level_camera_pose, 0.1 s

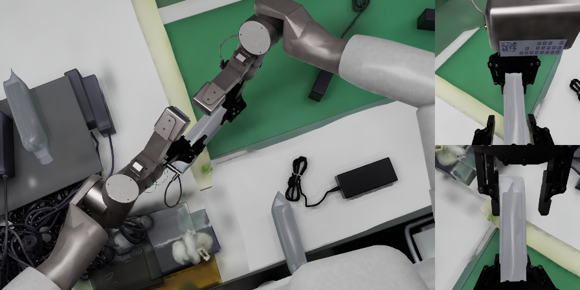R 0 1137 333, -32 87 -38, -76 0 65, 32. L -54 1091 279, 50 61 61, 77 0 -63, 47. Camera 1255, 0 97 22, 100 0 0
R500784333468587462424500565032 L486773320550561561577500437047

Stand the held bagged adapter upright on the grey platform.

R500784333468587462424500565000 L488773319551562560576500435048
